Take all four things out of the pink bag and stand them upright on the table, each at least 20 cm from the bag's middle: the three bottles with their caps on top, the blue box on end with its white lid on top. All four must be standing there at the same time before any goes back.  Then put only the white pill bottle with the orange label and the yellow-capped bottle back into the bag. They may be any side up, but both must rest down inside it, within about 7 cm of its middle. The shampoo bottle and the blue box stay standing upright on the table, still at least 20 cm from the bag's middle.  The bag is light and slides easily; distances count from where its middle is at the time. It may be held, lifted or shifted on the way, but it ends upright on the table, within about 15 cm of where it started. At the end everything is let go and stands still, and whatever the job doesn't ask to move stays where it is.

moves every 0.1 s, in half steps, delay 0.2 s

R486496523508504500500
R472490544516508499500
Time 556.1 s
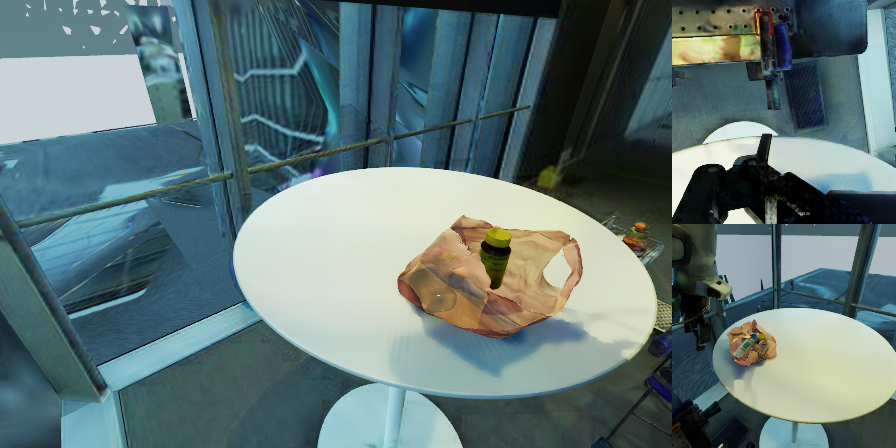C529 R600552316488596474413477457088e677451242

R456486568525514499500
R448482581529516497500
R448482583528516496500
R447482585528518496500
R444484591528518496500
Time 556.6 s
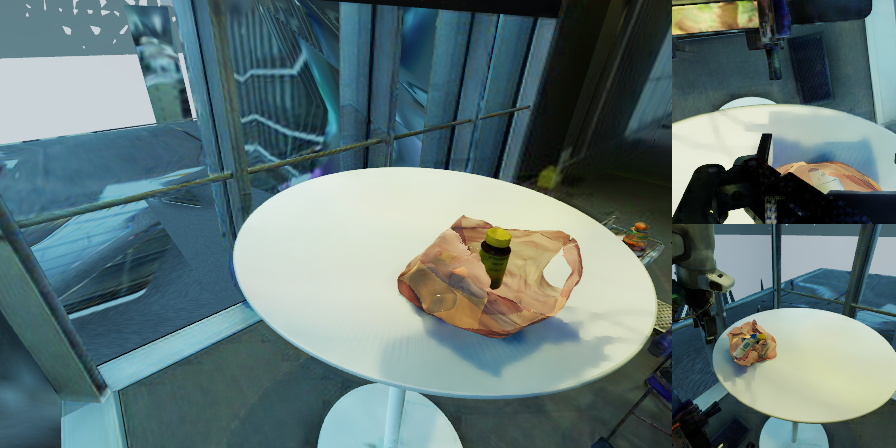C529 R593550325485598488410482460088e675450243

R447486585528518496500
R445490586528518496489
R442492589529518497489
R446494584526518496493
R445500586529518497491
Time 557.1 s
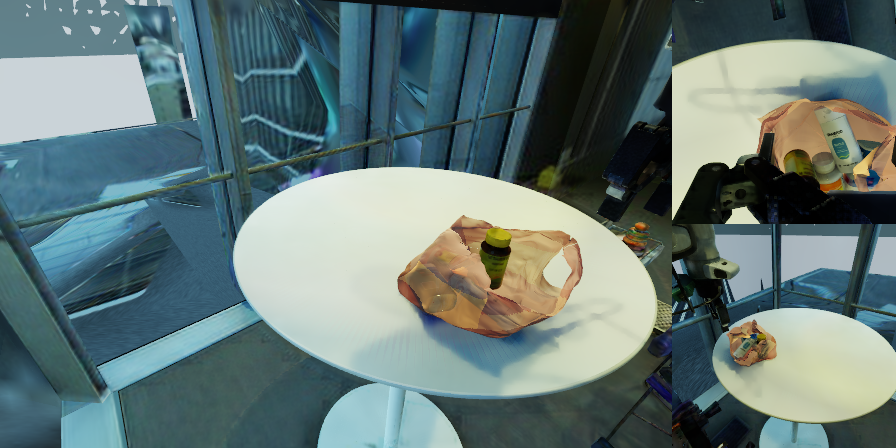C529 R584548339486599508406489467076e667448248

R444506591530518497490
R448508581527516498492
R452518575525516499490
R459524569523516499489
R465526563521514500492
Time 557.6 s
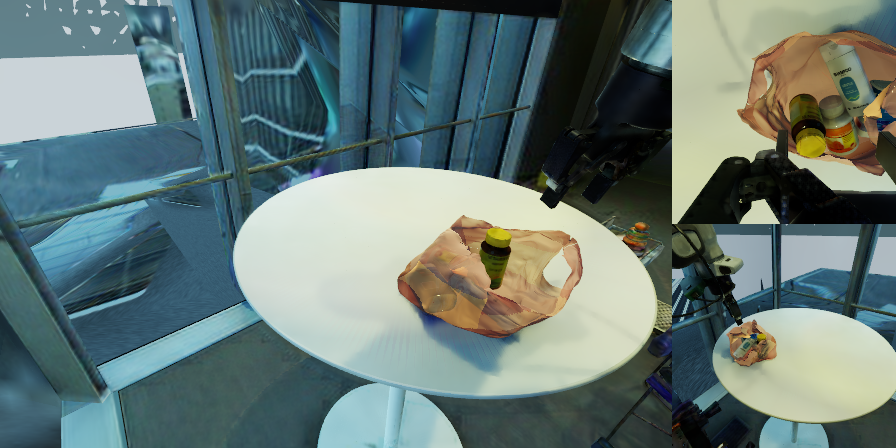C529 R575549352489596527403496475064e659446254

R468524554519512500500
R475514541513510500500
R479512534511508501500
R484510530509506501500
R487512527509506501500
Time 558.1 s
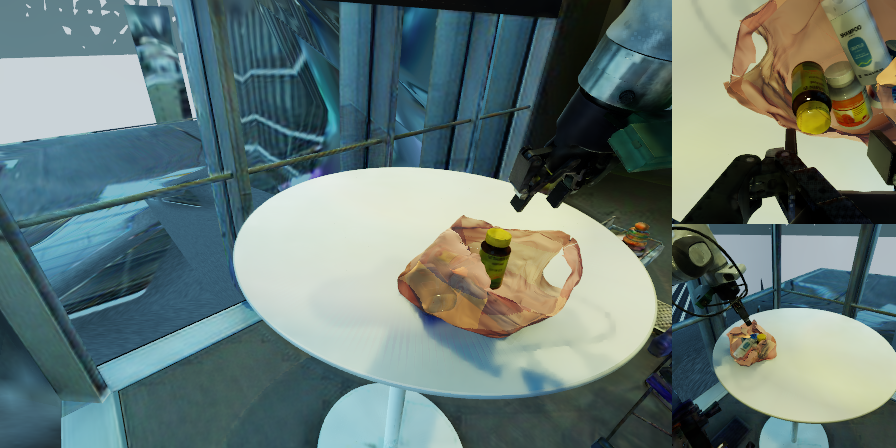C529 R571554360492592537402499482056e652445261

R489512524507504502500
R488512523507504502500
R488512521507504502500
R489510520507504502500
R490506516504504501500
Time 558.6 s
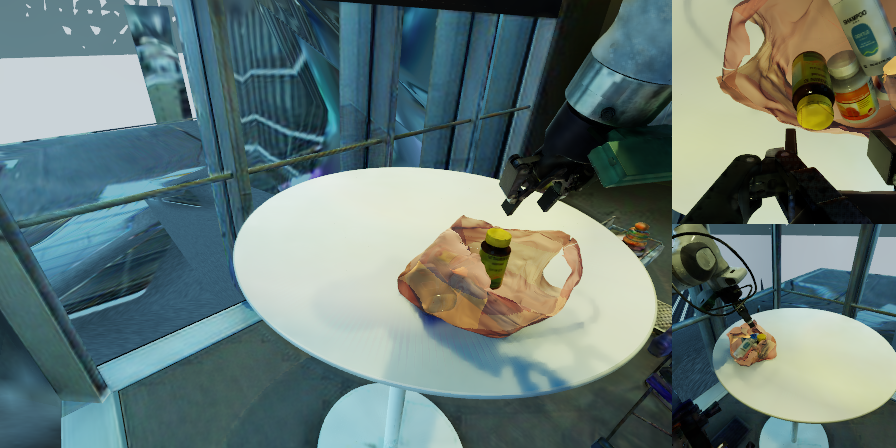C529 R571557363493591541401500484056e650445264

R491500513
R491496511
R491494511
R493494511
R495496510
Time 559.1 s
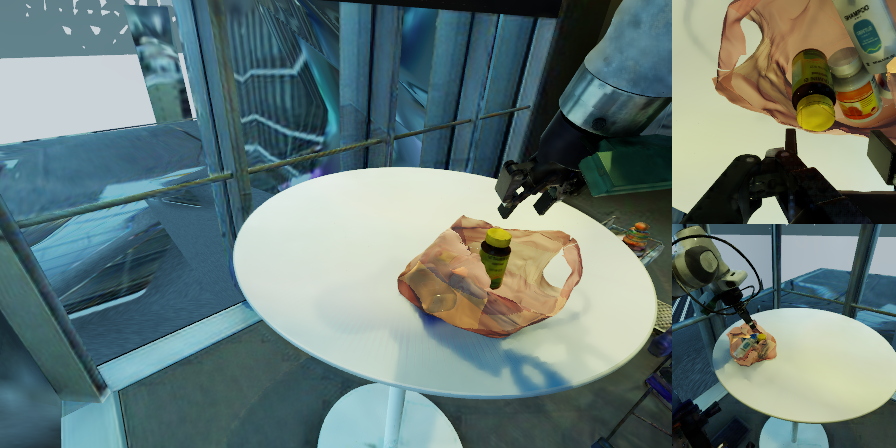C529 R570559363493590542401500485056e649445266

R497496509
R498498507
hold
hold
hold
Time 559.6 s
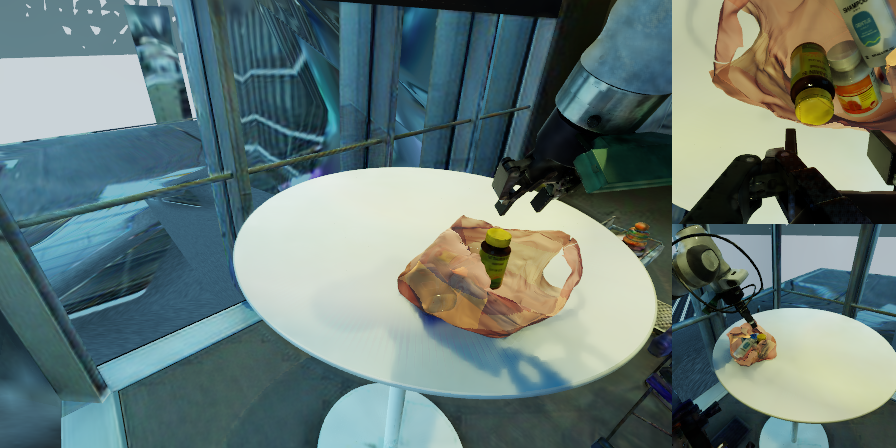C529 R569558365493590543401500486056e649446267

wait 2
R502520506
R503540516500504500500
R500566527
R497584537499506503500
R492568530497504503500
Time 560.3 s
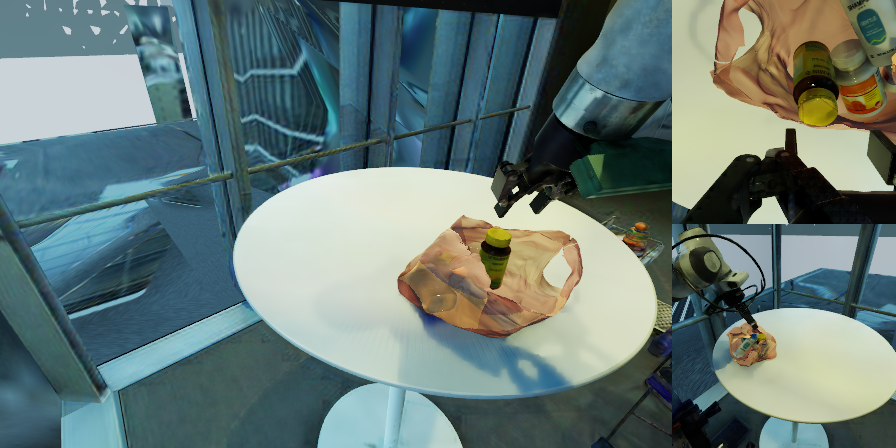C529 R570561366495589545401501487056e648446271

R488564529497504503500
R484556528
R484548524
R487542519
R490532516
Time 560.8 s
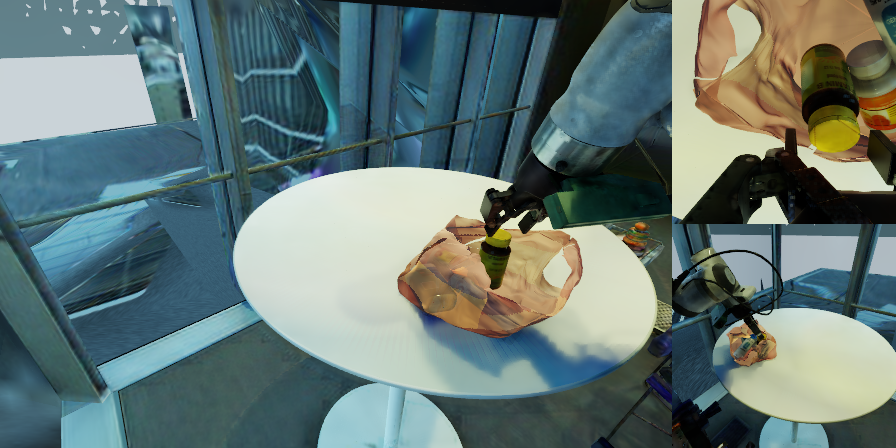C529 R570573371496589545401501489056e645448284

R493522513
R497514509
R498508507
R499504504
R501504502
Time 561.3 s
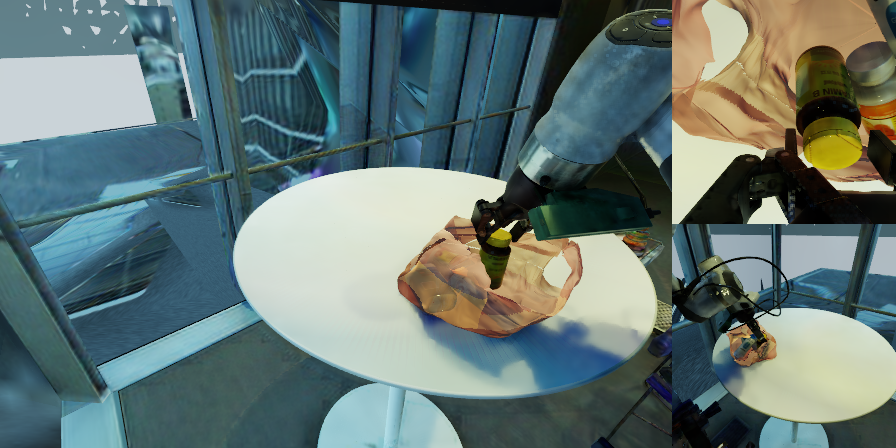C529 R569577373496590544401501490056e644450290

R501502502499498503460
R501504502499498503460
R503504501500498500460
R501504497500498500460
R501504496499498498460
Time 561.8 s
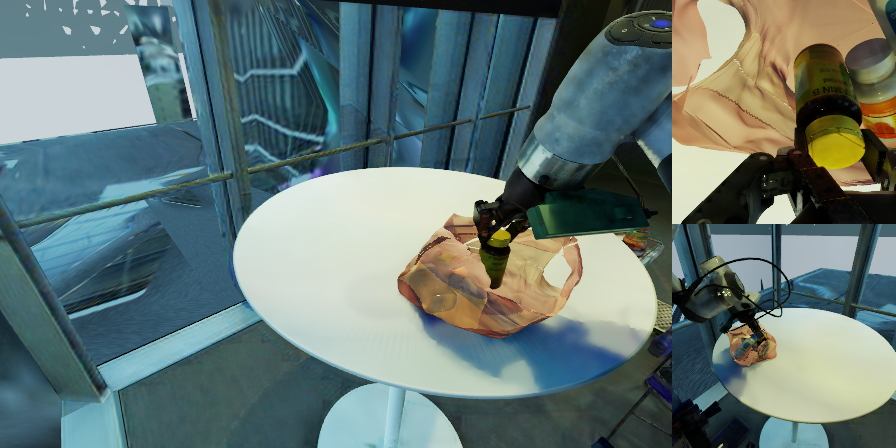C529 R569577374495590544401499490040e644450291

R501504496500498500460
R501504496500498500460
R501504496
R503504495
R503504495
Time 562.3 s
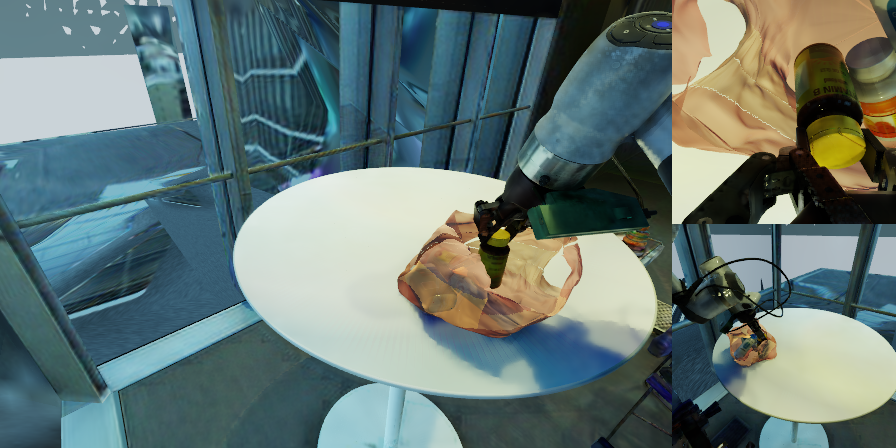C529 R569577374495589545401500489040e644450290

R503504495
R509496482499500496490
R513490469501502491490
R520474450504502486490
R528460435504502480490
R531430423505504475490
R533400423506504473490
R523360445504504478490
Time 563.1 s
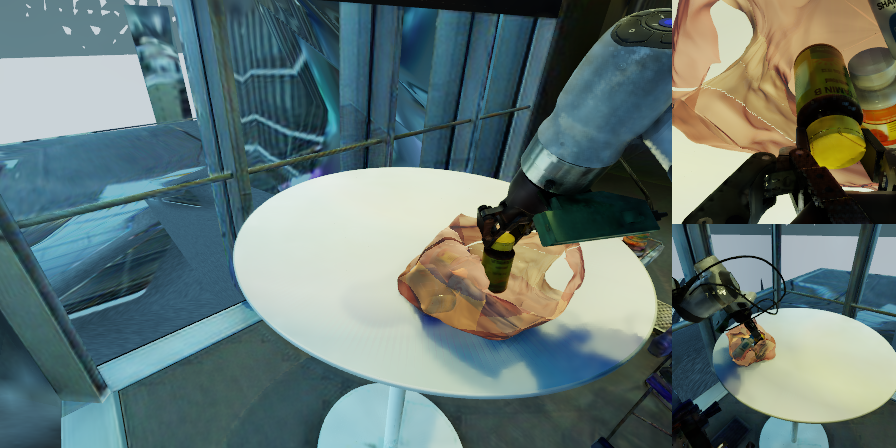C529 R570576368499590544401505488040e645449284

R517334466501504483490
R511326507495504489490
R502330541491504490490
R502366568490502488490
R502404581489502485490
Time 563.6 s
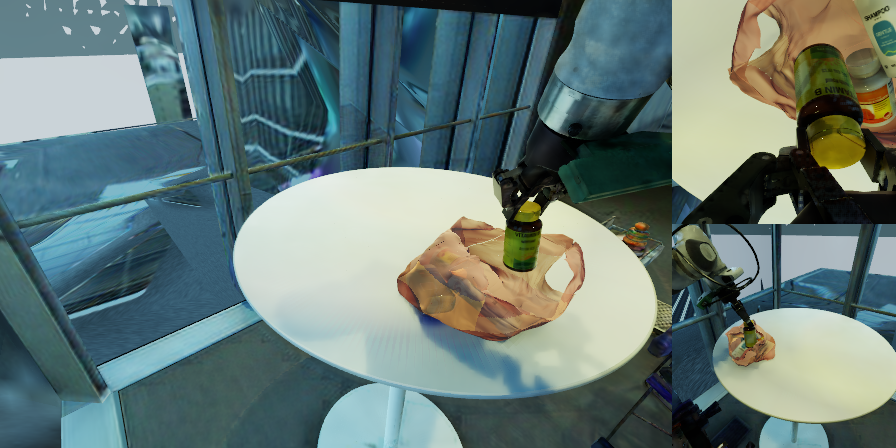C529 R570552364509590543402514490040e647446269

R501436584488500483490
R495464564490500486490
R489484573492500494490
R486494582496500499490
R487498594498500501490
